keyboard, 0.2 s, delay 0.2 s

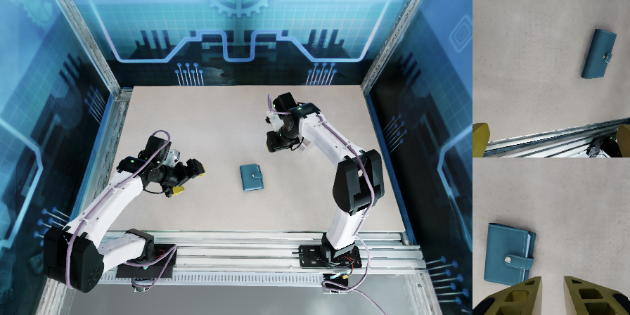R 131 820 509, -22 96 16, 92 15 36, 16. L -158 814 376, 53 82 20, 76 -57 32, 93. Camera 953, -1 87 50, 100 1 0

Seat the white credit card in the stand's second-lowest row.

R> d16 f3 w11 i2 q2 l4 x1
